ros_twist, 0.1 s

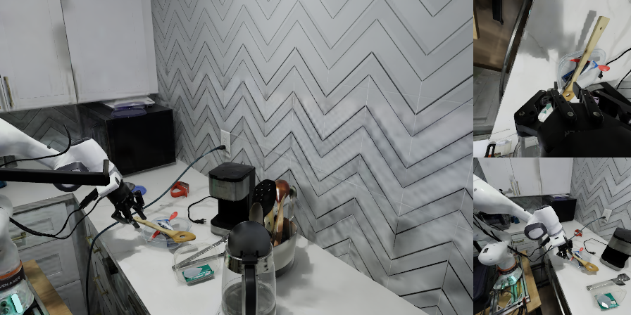R 398 -226 120, 38 -24 -89, 89 37 28, 39. Camera -102 -1275 769, 64 69 -35, 73 -68 -1

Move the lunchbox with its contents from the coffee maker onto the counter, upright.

twist: {linear: {x: 0.000, y: 0.000, z: 0.000}, angular: {x: 0.00, y: 0.00, z: 0.00}}
gripper: {position: 0.039}
